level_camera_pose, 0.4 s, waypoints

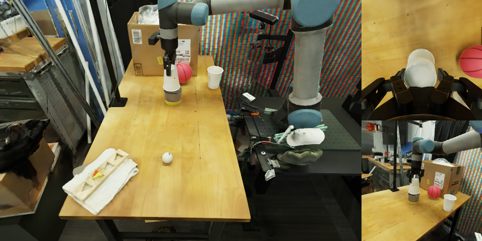R -48 448 867, 1 100 0, 22 0 98, 66. Camera 627, 0 66 75, 100 0 0
R488612467501600500522500598066

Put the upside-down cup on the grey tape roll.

R489612466501600500522500598066
